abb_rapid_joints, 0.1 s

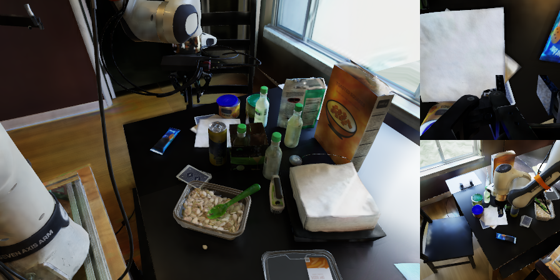R joints 13 24 17 -122 -12 144 -13, 494 288 164, -1 -1 -100, -79 62 0, 34. Camera 157 -404 635, 38 66 -65, 85 -53 -4
MoveAbsJ [13.5,24.0,16.6,-122.0,-11.9,143.9,-12.5], vmax, fine, tool0;
g_MoveTo 34.5;

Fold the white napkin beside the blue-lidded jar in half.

MoveAbsJ [14.7,30.4,15.7,-118.3,-14.8,146.8,-12.6], vmax, fine, tool0;
g_MoveTo 35.1;
